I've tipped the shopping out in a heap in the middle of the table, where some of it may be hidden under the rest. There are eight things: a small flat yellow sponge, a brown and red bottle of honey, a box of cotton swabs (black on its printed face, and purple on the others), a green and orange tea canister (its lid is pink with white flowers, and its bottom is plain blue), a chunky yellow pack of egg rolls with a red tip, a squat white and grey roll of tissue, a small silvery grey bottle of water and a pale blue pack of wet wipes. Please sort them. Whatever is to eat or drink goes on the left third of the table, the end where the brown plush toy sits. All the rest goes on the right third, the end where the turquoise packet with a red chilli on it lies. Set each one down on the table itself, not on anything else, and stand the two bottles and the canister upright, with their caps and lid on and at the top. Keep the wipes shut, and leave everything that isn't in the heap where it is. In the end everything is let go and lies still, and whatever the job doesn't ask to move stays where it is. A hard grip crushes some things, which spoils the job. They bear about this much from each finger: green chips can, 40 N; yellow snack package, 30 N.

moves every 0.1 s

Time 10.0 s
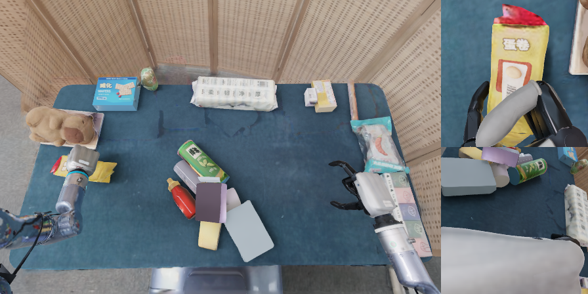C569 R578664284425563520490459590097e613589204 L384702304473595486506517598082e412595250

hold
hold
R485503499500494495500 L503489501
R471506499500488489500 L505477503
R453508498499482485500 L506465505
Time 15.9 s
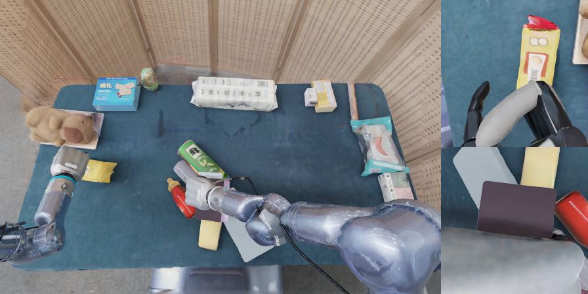C569 R495684278539591486409540504076e549569250 L388683296473595485507517598083e411576247

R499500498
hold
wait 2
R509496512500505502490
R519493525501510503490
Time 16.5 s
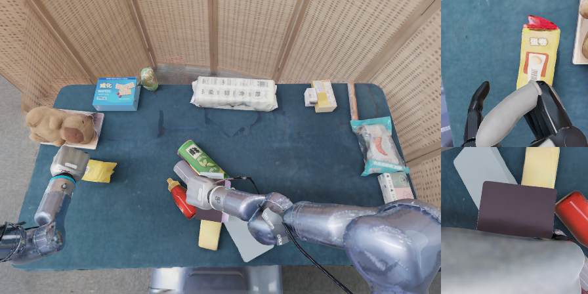C569 R498684279538591483408539507076e552569250 L388683296473595485507517598083e411576247

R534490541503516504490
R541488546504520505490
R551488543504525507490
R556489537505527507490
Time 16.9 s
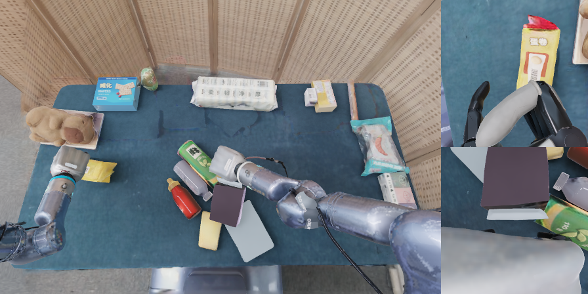C569 R514679297523595479412530537045e564568248 L388683296473595485507517598083e411576247

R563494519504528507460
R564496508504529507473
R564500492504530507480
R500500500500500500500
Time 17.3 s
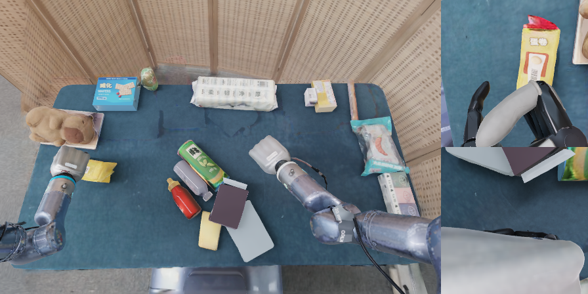C569 R536677301506598479429519568000e572567245 L388683296473595485507517598083e411576247

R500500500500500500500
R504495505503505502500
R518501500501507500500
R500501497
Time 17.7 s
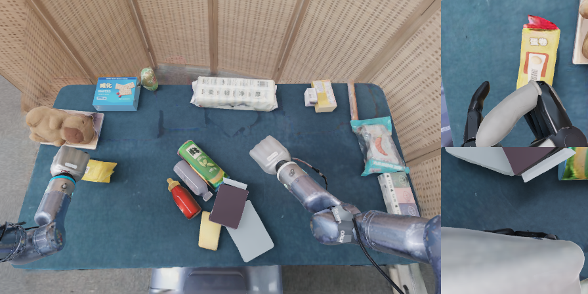C569 R537677301506598479430519569000e571567245 L388683296473595485507517598083e411576247

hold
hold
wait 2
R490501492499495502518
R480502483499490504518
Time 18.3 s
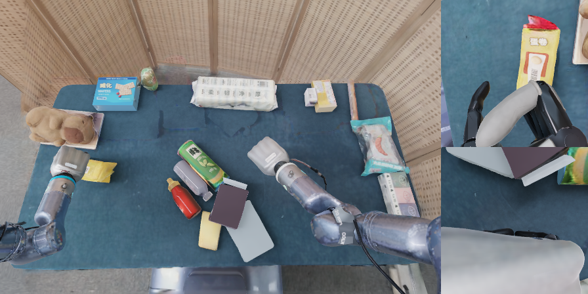C569 R534677299506598480426518565006e573568245 L388683296473595485507517598083e411576247

R469503472497486507540
R464504467497483508534
R461505465497482509540
R460506463496482509537
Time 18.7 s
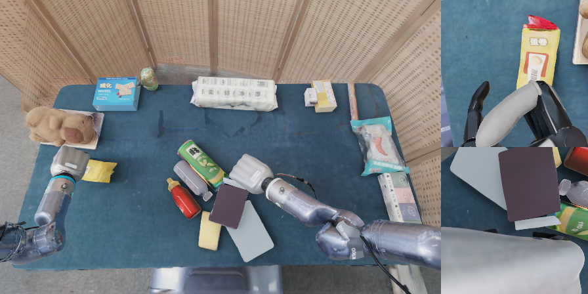C569 R521678287501597478412512546049e579572244 L388683296473595485507517598083e411576247

R466511468497485507540
R473516474498488506528
R486518484498494504516
R496517493499499501507
